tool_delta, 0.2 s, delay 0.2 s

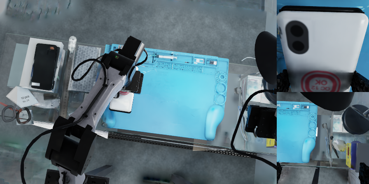R 327 820 99, 5 88 48, 99 0 -10, 94. L -47 1064 220, 1 100 1, 99 -1 -16, 74. Camera 1142, 0 98 18, 100 0 0

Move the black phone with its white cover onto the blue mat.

R500500500 L498512534501498496489
